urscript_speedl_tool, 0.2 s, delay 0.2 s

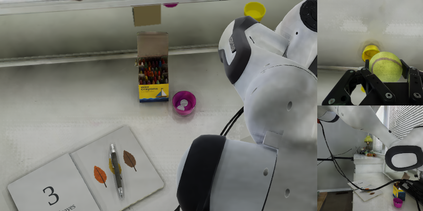R 263 1049 703, -5 95 32, -99 0 -17, 63. Camera 1149, 0 87 49, 100 0 0

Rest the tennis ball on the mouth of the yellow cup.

speedl(in_tool([-0.013, -0.004, 0.031, 0.02, -0.01, -0.01]), a=5)
rq_move(189)
